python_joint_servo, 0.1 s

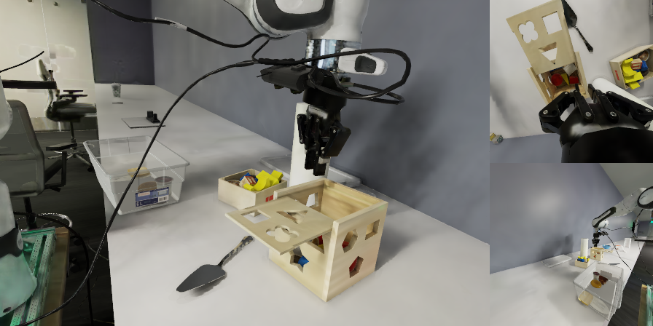R joints -8 9 -12 -106 3 115 -15, 567 -201 180, -1 3 -100, 10 99 3, 28. Camera 209 -628 359, 42 85 -31, 90 -43 5
arm.servo_j([-0.148, 0.159, -0.214, -1.842, 0.061, 1.999, -0.266])
arm.gripper.move(0.028)

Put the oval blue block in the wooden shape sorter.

arm.servo_j([-0.099, 0.072, -0.204, -1.977, 0.014, 2.061, -0.040])
